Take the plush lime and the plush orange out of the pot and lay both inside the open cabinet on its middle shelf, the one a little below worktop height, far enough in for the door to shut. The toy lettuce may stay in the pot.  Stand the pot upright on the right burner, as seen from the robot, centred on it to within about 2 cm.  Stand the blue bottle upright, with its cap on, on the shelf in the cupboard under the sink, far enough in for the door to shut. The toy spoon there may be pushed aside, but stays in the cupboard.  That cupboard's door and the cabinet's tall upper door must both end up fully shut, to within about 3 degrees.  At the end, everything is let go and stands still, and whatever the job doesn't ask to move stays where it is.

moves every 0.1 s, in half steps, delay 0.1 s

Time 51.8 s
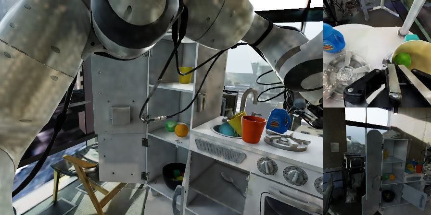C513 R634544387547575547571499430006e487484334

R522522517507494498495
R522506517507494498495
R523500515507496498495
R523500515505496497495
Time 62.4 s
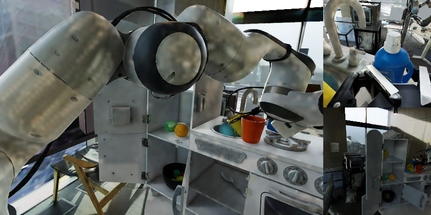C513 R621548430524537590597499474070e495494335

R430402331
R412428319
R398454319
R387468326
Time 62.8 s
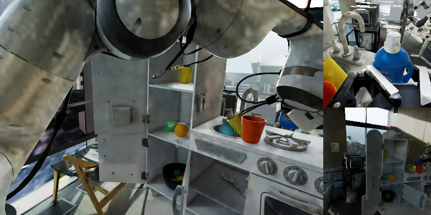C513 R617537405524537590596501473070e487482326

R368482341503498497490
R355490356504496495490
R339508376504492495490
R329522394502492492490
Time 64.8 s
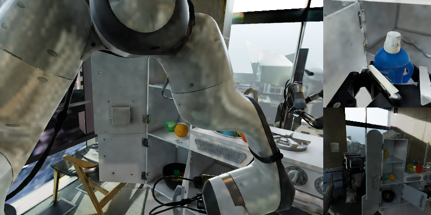C513 R551613395504535593600506493070e490484326

R532482499497508489490
R525484499499508489490
R515484500498506491490
R506488500500504494490
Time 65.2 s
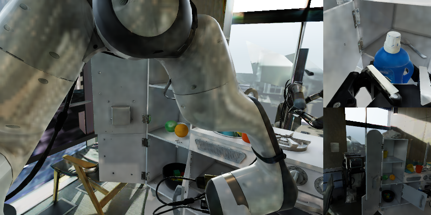C513 R555611395508536593600502491070e490485326

R500492500
R494494498
R492498498
R490500497
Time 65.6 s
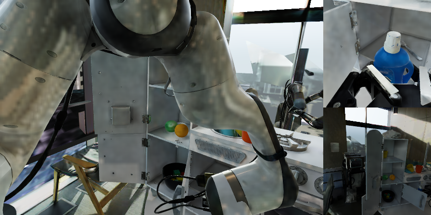C513 R556610395510536593599500490070e490484325

R492500498
R496500499
hold
hold
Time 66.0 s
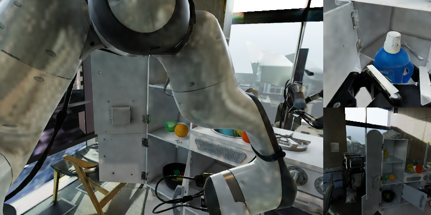C513 R555610395510536593599500490070e490484325

hold
R507504540500502500490
R513510581500506500490
R519516616500508500490
R525522637498506501490
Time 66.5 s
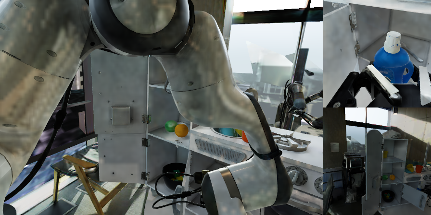C513 R556609402513535593599500486070e489484328

R534528631498508501490
R544534618498512501490
R554536600499516502490
R558538591499518502490
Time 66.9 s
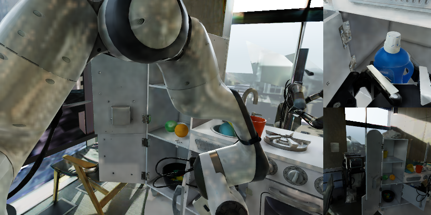C513 R559610420519535592598500480070e489487334

R549542565500512500490
R539546545498506499490
R527550527
R523552515
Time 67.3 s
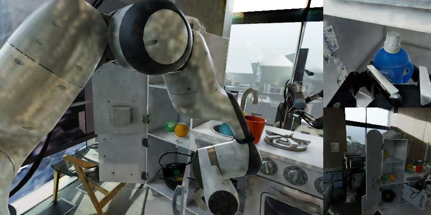C513 R563613426523536590597501475070e491490338

R519542514
R517534513
R517526513
R517520513
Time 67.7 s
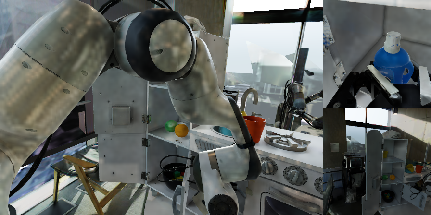C513 R563616426524536590597501474070e493493339

R515520513
R513518512
R508516509500500500519
R505510506500500500519
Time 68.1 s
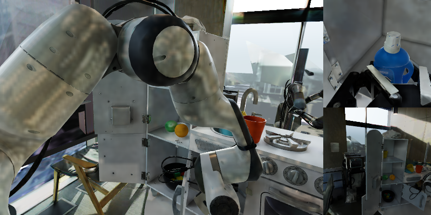C513 R565617428524536590597500474070e494494340

R502504501500500500519
R501498498500500500513
R499496498
R497496497
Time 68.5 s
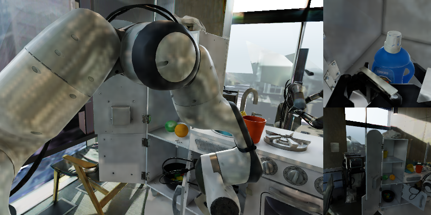C513 R566618428524536590597500474088e494496340

R497496497
R496496499
R496496499
R496496499
R487486479500498500500
R477478460500494500500
R467470442500492500500
R458460431500488500500
R452448417497486503491
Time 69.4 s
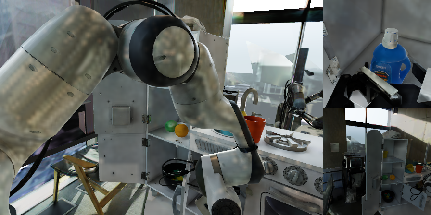C513 R564618423523537590597499476088e493493338

R449440405494484505491
R444426395488484507481
R442416388485484508489
R433392396478486510468
